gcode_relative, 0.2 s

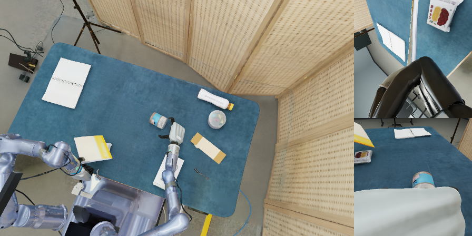R 553 -185 105, 14 86 -49, 99 -16 0, 98, tips -18 75 134, -25 157 139, -29 80 83, -46 75 78, -61 73 66. L 259 117 229, 56 50 -66, -72 -9 -68, 7, tips 10 98 107, 33 107 138, 31 75 86, 43 76 68, 56 77 54. Camera 321 -333 1385, 23 8 -97, 32 -95 0

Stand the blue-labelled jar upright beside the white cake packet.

T1 G91 G1 X9.9 Y2.6 Z-3.9 A-1.4 B-0.1 C-0.5 S104.7
T2 G91 G1 X3.6 Y15.4 Z-5.0 A-0.2 B-0.6 C0.0 S0.0
